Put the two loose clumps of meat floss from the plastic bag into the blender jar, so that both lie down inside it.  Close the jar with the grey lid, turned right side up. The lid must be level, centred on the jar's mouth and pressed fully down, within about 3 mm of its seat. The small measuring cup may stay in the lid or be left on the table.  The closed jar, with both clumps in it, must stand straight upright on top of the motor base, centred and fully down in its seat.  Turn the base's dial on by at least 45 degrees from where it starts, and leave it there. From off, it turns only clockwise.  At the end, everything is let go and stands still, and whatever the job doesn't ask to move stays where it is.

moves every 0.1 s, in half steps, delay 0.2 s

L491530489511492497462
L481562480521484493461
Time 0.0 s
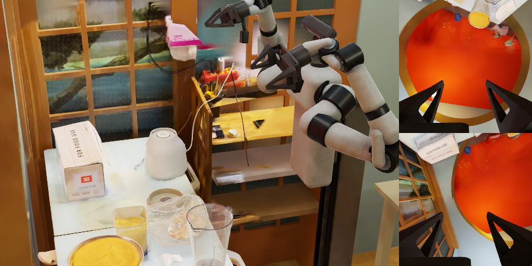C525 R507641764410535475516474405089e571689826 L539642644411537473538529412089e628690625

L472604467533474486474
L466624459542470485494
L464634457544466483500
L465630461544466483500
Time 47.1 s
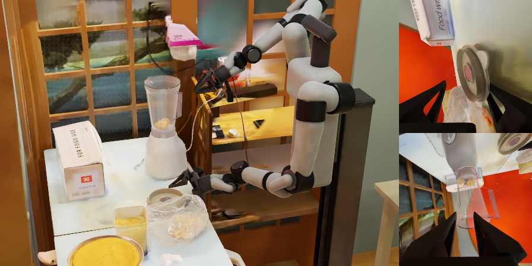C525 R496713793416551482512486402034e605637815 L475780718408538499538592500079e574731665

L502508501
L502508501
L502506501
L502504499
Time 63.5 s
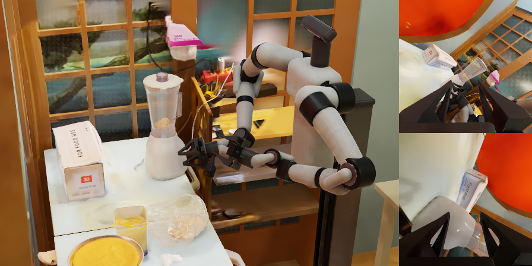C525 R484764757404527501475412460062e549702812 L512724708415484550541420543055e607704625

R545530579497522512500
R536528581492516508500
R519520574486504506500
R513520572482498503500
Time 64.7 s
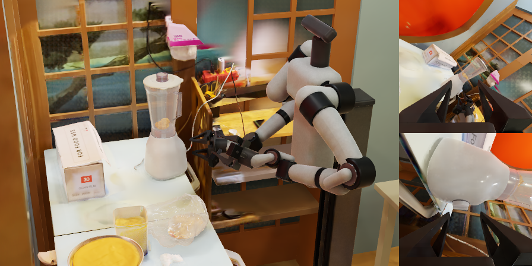C525 R491770794402510516487402483062e603724813 L512724708415483550541420543055e607704625

hold
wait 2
R491508504503502503500
R483512508509504507500
R471510508512504510500e489538464
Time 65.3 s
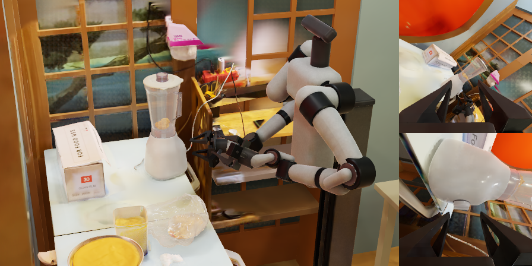C525 R491772795402511517486403483062e603726811 L512724708415483550541420543055e607704625

R464506511513504512500e488542455
R464506509508504508500
R467502507
R472492503
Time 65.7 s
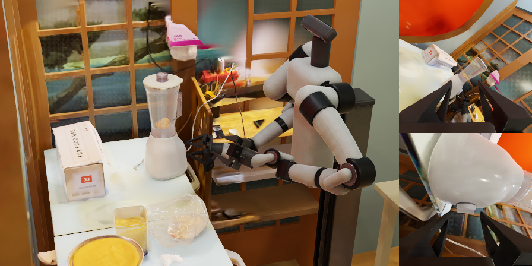C525 R487775797402505520490404475062e602731807 L512724708415483550541420543055e607704625

R479492500e505518474
R492498500e513516475
R499506496
hold
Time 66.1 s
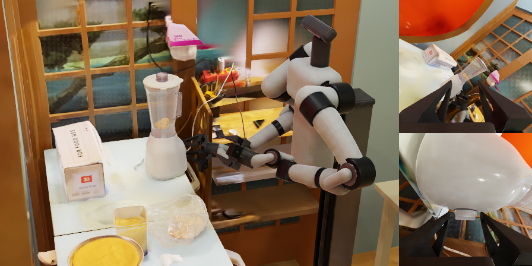C525 R482774797402502520492404474062e599733804 L512724708415483550541420543055e607704625

hold
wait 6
R498500499500500500460
R498500499500500500460
R498502499499500498460
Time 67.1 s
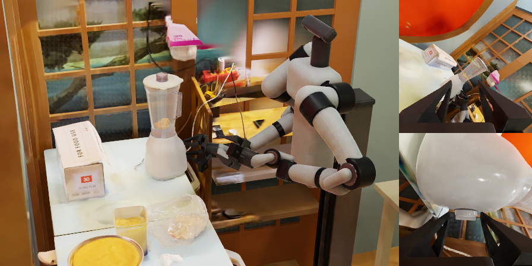C525 R482774797402502521492404474056e601734802 L512724708415483550541420543055e607704625

R500504500499500498460
R500504500499500498460
R500504500499500498460
R501504498490502491490
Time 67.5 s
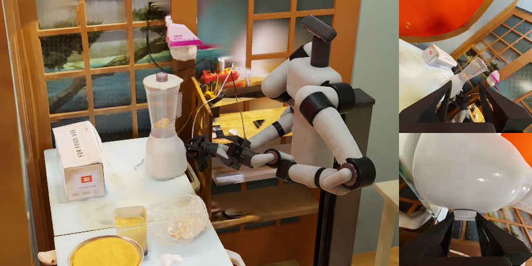C525 R482774797402502520493404474042e600734802 L512724708415483550541420543055e607704625

R501504498481502484490
R501508498469504477490
R501506496464504473490e531498492
R504508495462506471490e530500488
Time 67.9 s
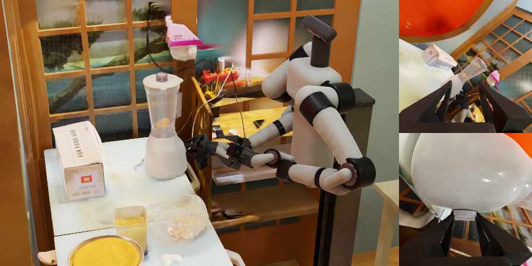C525 R482774798403510522486402483042e602734802 L512724708415483550541420543055e607704625

R507506491462506471490
R506502493462506473490
R504500493461506475490
R503500490461506475490
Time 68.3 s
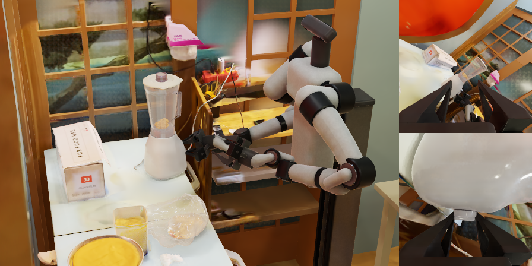C525 R482775798408534521467406509042e606733802 L512724708415483550541420543055e607704625

R503498490461506475490
R502498492461506475490
R502496492463506475490
R502496492472506482490e498514477
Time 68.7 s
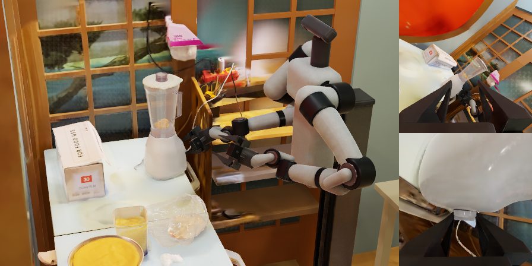C525 R482775798419558512449422537042e607734800 L512724708415483550541420543055e607704625

R502494492480504488490e498514477
R502494494489502495490
R500494494
R500494494
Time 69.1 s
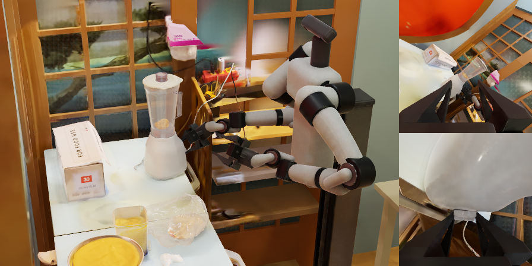C525 R482776798426567505443433548042e606735798 L512724708415483550541420543055e607704625

R502494494
R502496492
R502496492
R500494494
R499494496
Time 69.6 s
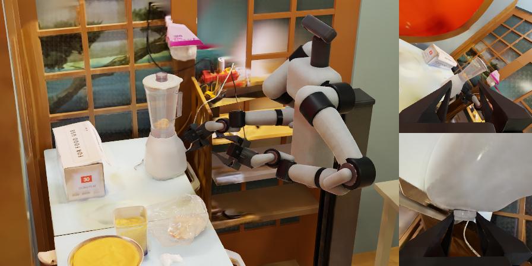C525 R482776798426568505443434549042e606736798 L512724708415483550541420543055e607704625

R499494496
R500494494
R499496496
R497496497
R497496497
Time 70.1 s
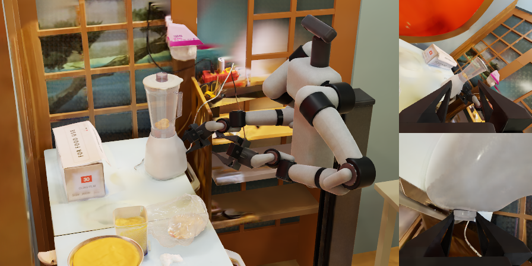C525 R483776797427568505443435550042e606736798 L512724708415483550541420543055e607704625

R499496498
R499498498
R497498497
R497498497
hold
R500498500500500500522
R500498500499500502522
R500500500499500502520
R498502506502502501505
R496500505
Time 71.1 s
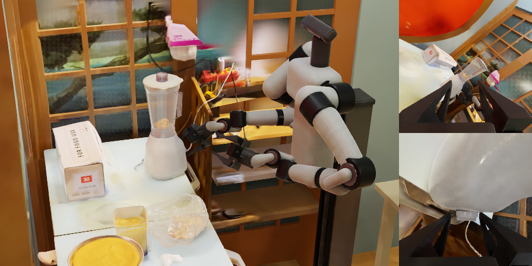C525 R483776796426568503442435549059e607736797 L512724708415483550541420543055e607704625

R495498509
R498500508
R509492505501500502500
R520484503503500503500
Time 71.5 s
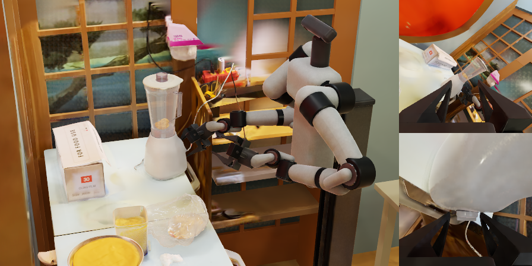C525 R483776796426567503443435549061e607735797 L512724708415483550541420543055e607704625

R541482493514490516500
R558492491525484528500
R561510496521488520500e580528352
R547514509511498511500
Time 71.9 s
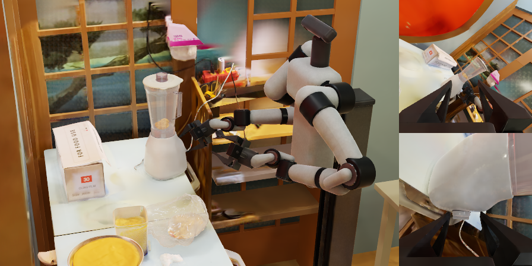C525 R485769794418557502448424540061e612735794 L512724708415483550541420543055e607704625

R524514511503502503500
R517522513501506496500e504506457
R513522514502506494500e502502484
R511520511500504494500
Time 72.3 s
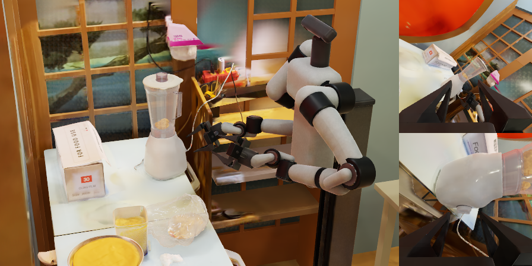C525 R491767792412547502455416531061e621739773 L512724708415483550541420543055e607704625

R510520507500502494500
R511520505500502494500
R509516507
R505510505
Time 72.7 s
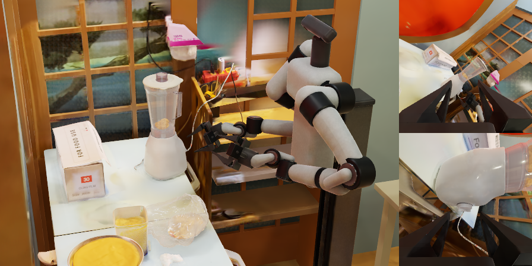C525 R491768793412548503455416531061e621739771 L512724708415483550541420543055e607704625

R503508503
R502504501
hold
hold
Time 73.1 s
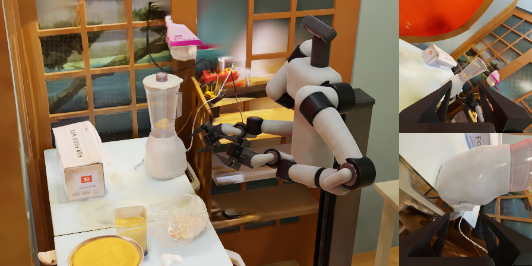C525 R492769793413549503454417531061e621739771 L512724708415483550541420543055e607704625

hold
hold
hold
hold
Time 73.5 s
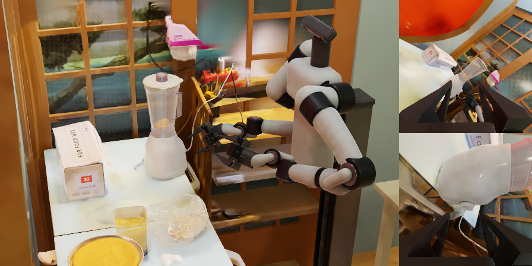C525 R492770794413549504454417531061e621739771 L512724708415483550541420543055e607704625

hold
hold
hold
hold
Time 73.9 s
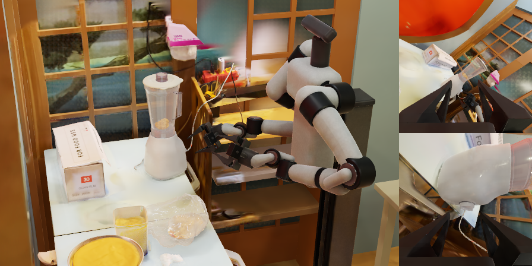C525 R492770794413549504454417531061e621739771 L512724708415483550541420543055e607704625

hold
hold
hold
hold
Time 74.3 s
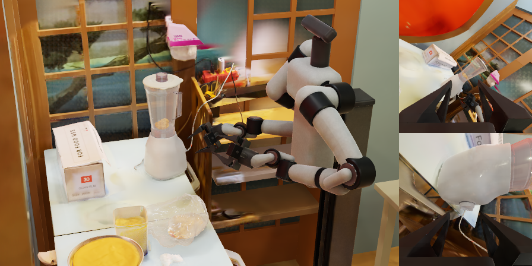C525 R492770794413549504454417531061e621739771 L512724708415483550541420543055e607704625

done
